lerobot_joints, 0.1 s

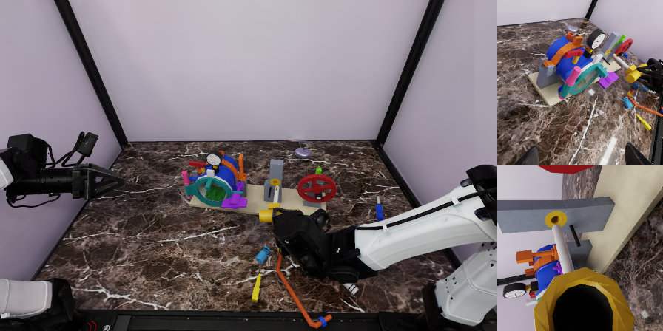R joints 77 90 38 18 49 115, 230 -84 116, 88 29 -38, -35 -15 -93, 34. L joints 18 68 53 -53 66 40, 264 323 220, 43 -82 -38, -72 -56 41, 71. Camera -173 -25 634, 76 3 -65, 2 -100 -2
{"right_j1.pos": 77.4, "right_j2.pos": 90.4, "right_j3.pos": 37.6, "right_j4.pos": 18.4, "right_j5.pos": 49.2, "right_j6.pos": 114.7, "right_grip.pos": 36, "left_j1.pos": 18.4, "left_j2.pos": 67.6, "left_j3.pos": 52.9, "left_j4.pos": -52.6, "left_j5.pos": 66.4, "left_j6.pos": 39.5, "left_grip.pos": 74}

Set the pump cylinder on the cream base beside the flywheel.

{"right_j1.pos": 76.6, "right_j2.pos": 92.4, "right_j3.pos": 36.8, "right_j4.pos": 24.1, "right_j5.pos": 48.4, "right_j6.pos": 114.3, "right_grip.pos": 0, "left_j1.pos": 18.4, "left_j2.pos": 67.6, "left_j3.pos": 52.9, "left_j4.pos": -52.6, "left_j5.pos": 66.4, "left_j6.pos": 39.5, "left_grip.pos": 74}
